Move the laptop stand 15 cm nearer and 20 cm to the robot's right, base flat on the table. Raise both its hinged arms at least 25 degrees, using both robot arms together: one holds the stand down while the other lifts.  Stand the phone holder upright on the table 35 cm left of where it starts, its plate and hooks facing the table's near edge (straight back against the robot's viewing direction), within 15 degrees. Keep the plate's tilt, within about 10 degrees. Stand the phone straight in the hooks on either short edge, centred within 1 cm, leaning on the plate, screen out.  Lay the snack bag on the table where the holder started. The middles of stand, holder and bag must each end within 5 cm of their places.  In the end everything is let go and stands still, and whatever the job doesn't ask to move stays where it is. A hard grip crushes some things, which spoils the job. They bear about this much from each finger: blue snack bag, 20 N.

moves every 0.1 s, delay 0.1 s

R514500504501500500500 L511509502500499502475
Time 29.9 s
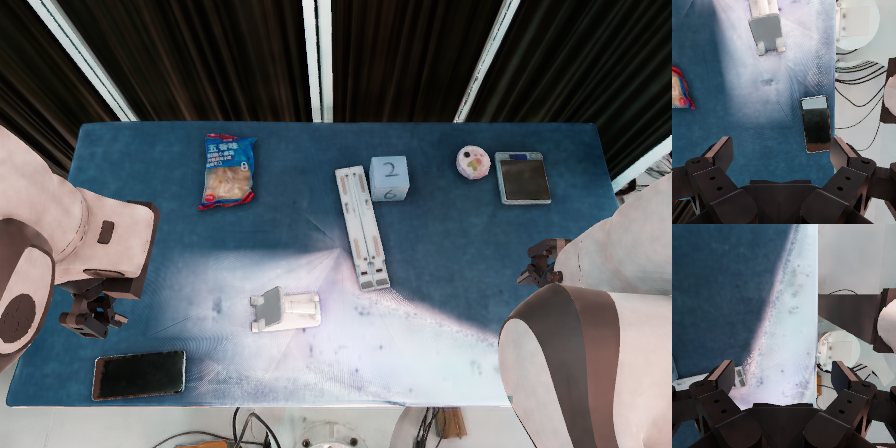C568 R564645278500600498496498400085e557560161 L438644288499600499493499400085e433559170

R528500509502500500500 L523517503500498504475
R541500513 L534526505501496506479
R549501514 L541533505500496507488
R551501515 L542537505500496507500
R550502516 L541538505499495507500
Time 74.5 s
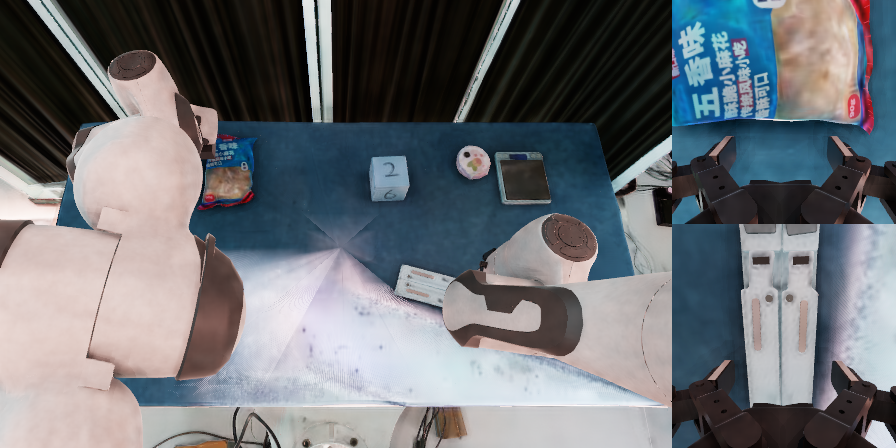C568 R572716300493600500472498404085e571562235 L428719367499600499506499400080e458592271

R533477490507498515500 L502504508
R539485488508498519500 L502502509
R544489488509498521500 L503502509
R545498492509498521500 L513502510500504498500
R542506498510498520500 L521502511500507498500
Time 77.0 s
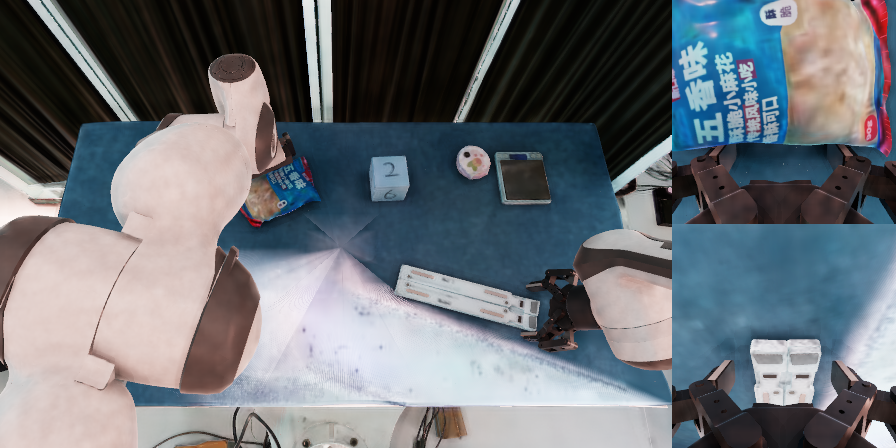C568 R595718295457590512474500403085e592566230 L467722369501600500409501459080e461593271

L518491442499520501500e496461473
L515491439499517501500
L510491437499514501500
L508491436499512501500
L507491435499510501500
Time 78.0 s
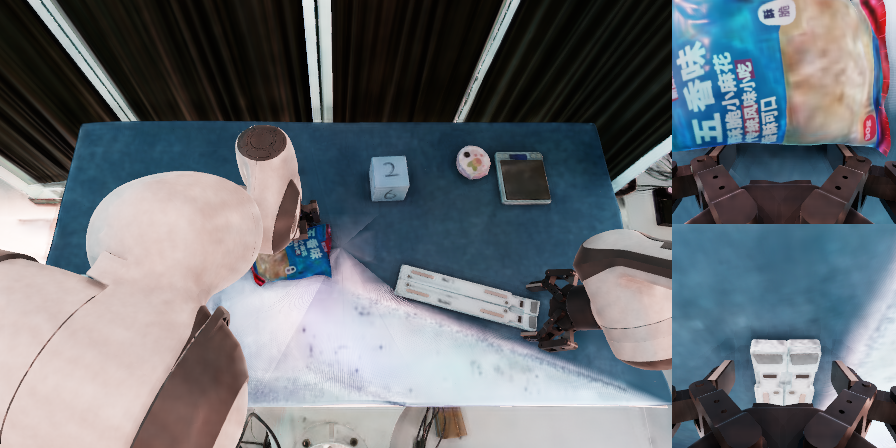C568 R595718295457590512474500403085e592566230 L479722336500600500401500487080e462577256

L499491451
L499491456500499501500
L499491461
L500492464500497501500e490483481
L500492471
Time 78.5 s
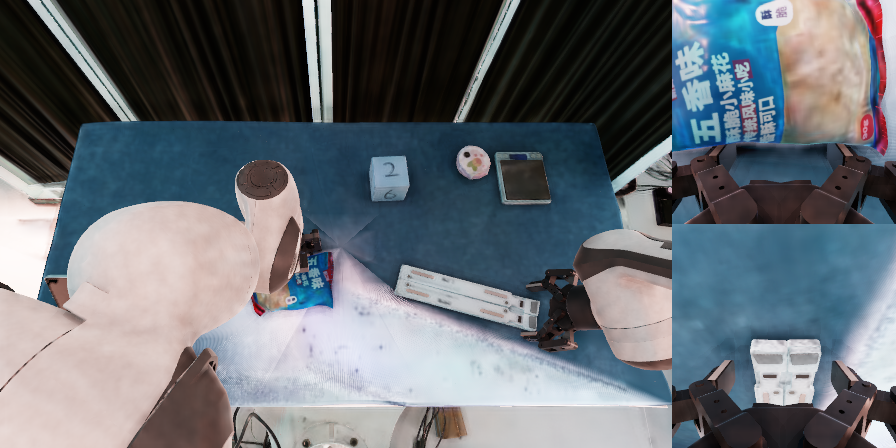C568 R595718295457590512474500403085e592566230 L480721322500600500401500487080e462572250

L499493474
L498493477500498500500
L498494478
L498494478500497501500
L499494479
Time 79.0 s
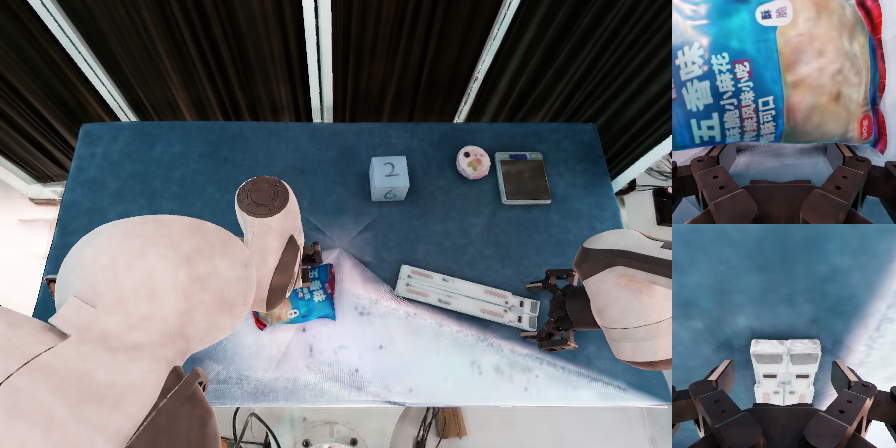C568 R595718295457590512474500403085e592566230 L480721316500600500401500485080e461570248

L499494481
L500494481500498500500
L500494481
L500494483
L500494486
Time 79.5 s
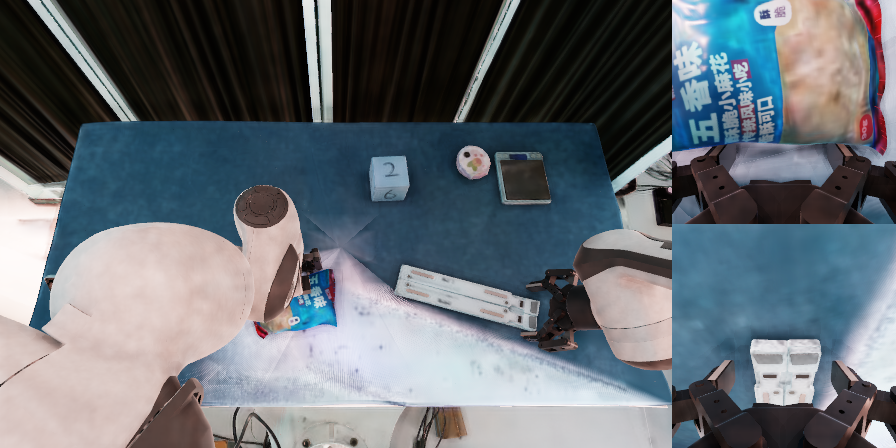C568 R595718295457590512474500403085e592566230 L480722312500600500402500483080e460569247

L500494488
L500494489
L500494490
L500494490
L500495491
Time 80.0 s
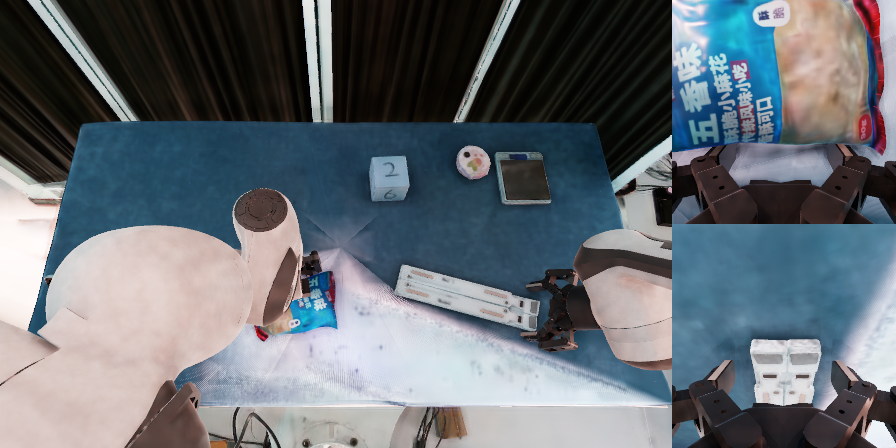C568 R595718295457590512474500403085e592566230 L480721311500600499402500482080e460568246

L500496494
L500497497
hold
hold
hold
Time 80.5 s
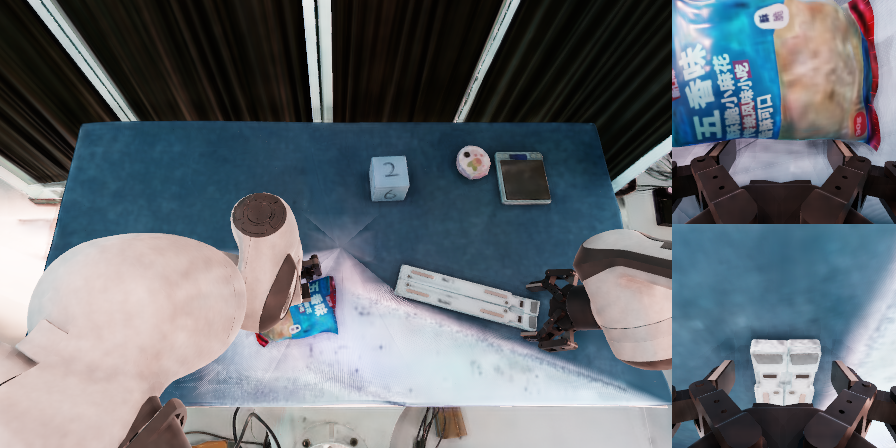C568 R595718295457590512474500403085e592566230 L480720309500600500402500482080e459566244

L500502501
L500502501
L500502501
L500502501
L500502501
L500502501
L500502501
L499502501
L499502501
L499502501
L499502501
L499502501
L500501502
L500501502
L500500502
L500500502
L500476509
L499453515500499500500
L510443512497494500500
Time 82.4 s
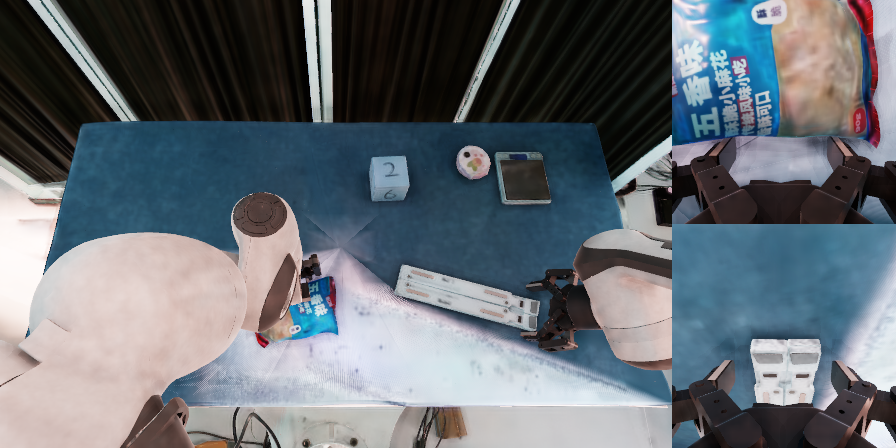C568 R595718295457590512474500404085e591566230 L479719310499600500402499482080e459566244

L521440505494488498500
L535456495492483497505
L543475490490479497505
L547490487489477496500
L550499488488476495500
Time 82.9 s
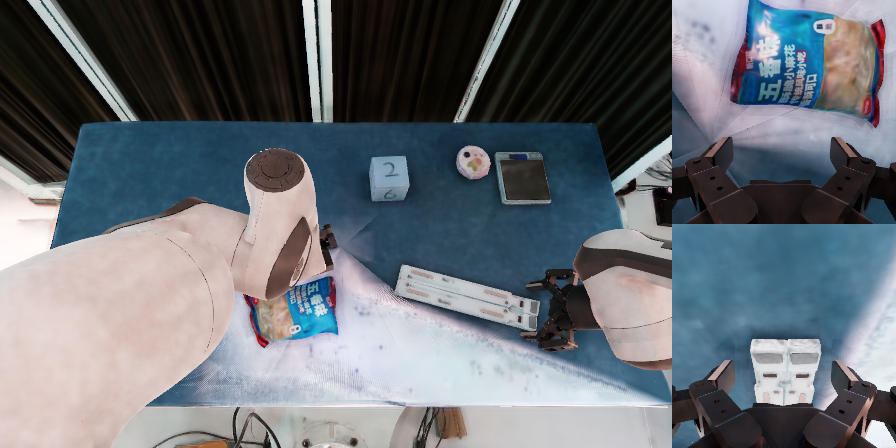C568 R595718295457590512474500404085e591566230 L488704314501600496406500465085e456562237

L552503490488475494500
L552505492488475494500
L553505493488474493500
L554504494489474492500
L555503494489475491500
